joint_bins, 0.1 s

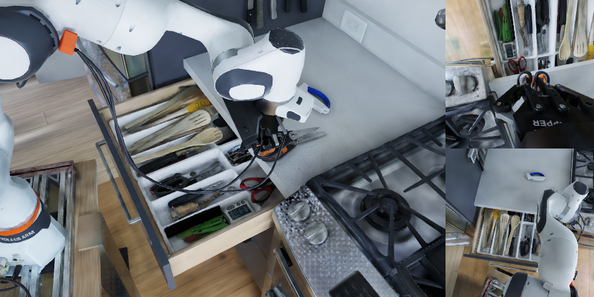R joints 0 16 2 -109 11 126 -13, 613 52 75, -1 15 -99, -13 98 15, 27. Camera 376 -559 798, 14 64 -75, 98 -21 0

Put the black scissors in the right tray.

128 128 128 128 128 128 128 0
